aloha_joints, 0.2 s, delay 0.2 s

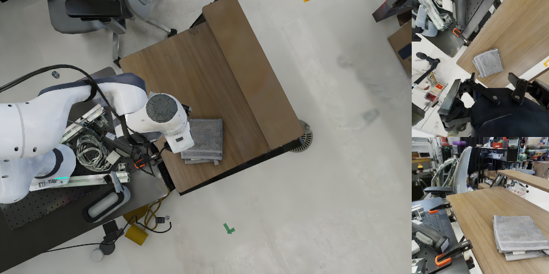R joints -13 -4 2 -135 -3 134 36, 496 -100 266, 4 -4 -100, 71 71 1, 90. Camera 511 -268 1326, 5 11 -99, 92 -39 0
[-0.225, -0.075, 0.036, -2.355, -0.060, 2.337, 0.636, 1.00]

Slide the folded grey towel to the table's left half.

[-0.318, 0.257, -0.062, -2.190, -0.037, 2.477, 0.890, 1.00]
